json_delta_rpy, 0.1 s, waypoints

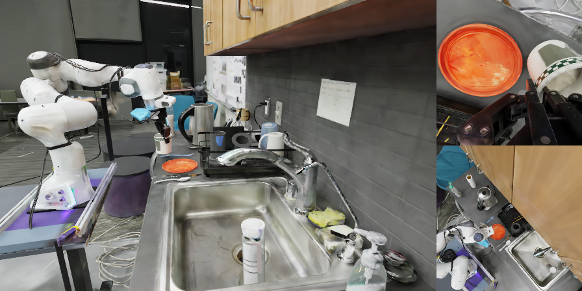R 377 121 233, 20 14 -97, -37 93 6, 8. Camera 374 -1026 556, 20 93 -30, 98 -21 -1

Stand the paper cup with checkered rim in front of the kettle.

{"arm": {"position": {"x": 9.4, "y": 86.7, "z": -0.6}, "rotation": {"roll": -0.3, "pitch": -1.4, "yaw": 1.0}, "grip": 0.00}}
